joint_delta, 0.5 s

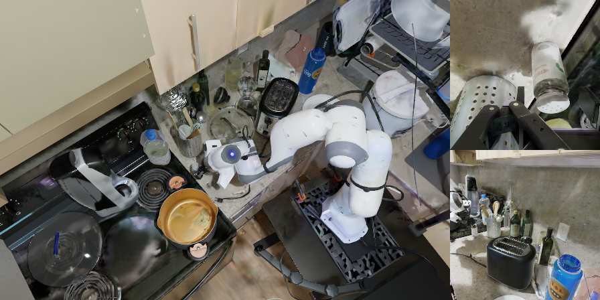R joints 42 18 5 -125 -43 165 55, 430 488 62, 39 21 -90, -49 87 0, 62. Camera -120 665 1344, 40 -22 -89, -47 -88 1

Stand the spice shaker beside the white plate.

R521554473545482513522501
